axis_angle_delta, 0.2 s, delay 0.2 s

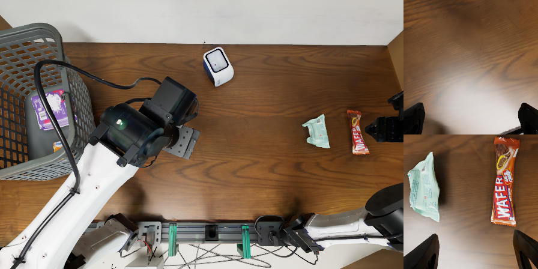R 294 -500 183, 36 1 -93, 1 -100 -1, 58. L 245 90 264, 31 -14 -94, -40 -92 1, 75. Camera 63 34 789, 33 -1 -94, 0 -100 1

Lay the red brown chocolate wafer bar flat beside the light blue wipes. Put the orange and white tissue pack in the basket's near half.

right position: 0.0 0.0 0.0; gripper: 5.9
left position: 0.0 -0.1 0.0; rotation: 0.38 -0.87 -0.32 1.6; gripper: 7.5
